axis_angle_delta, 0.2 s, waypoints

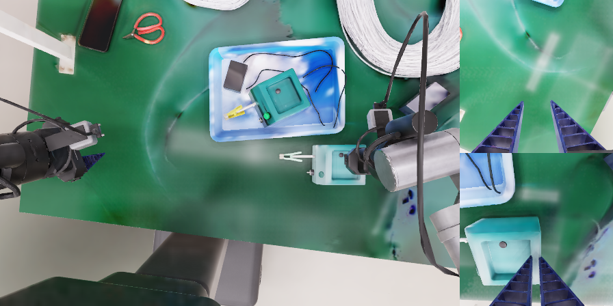R 293 -424 81, -1 0 -100, 11 -99 0, 11. L 273 170 167, 17 -33 -93, -90 -44 -1, 41. Camera 310 -166 868, -3 7 -100, 10 -99 -7

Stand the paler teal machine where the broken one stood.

right position: 0.1 0.0 -0.6; rotation: 0.00 -0.85 -0.52 0.2; gripper: 0.0
left rotation: 0.18 0.15 0.97 0.1; gripper: 4.2
